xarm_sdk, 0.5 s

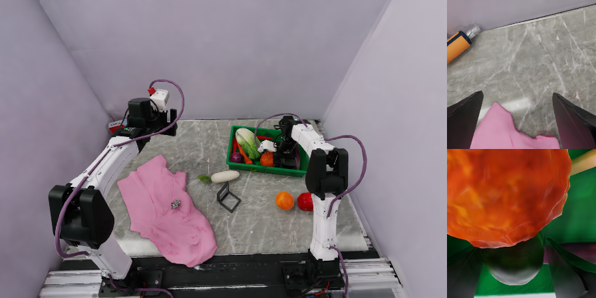R 461 -319 34, 5 4 -100, 99 -16 4, 76. L 524 216 241, 87 -20 -45, -24 -97 -5, 85. Camera -73 5 823, 62 -3 -79, -4 -100 1
right.set_servo_cartesian([460.5, -319.4, 33.7, 177.6, -2.5, 81.2])
right.set_gripper_position(752)
left.set_servo_cartesian([523.9, 215.9, 240.9, -174.1, -63.0, -19.4])
left.set_gripper_position(850)

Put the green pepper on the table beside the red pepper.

right.set_servo_cartesian([461.5, -320.4, 31.5, 177.3, -2.5, 81.2])
right.set_gripper_position(346)
left.set_servo_cartesian([523.9, 215.8, 241.1, -174.1, -63.1, -19.4])
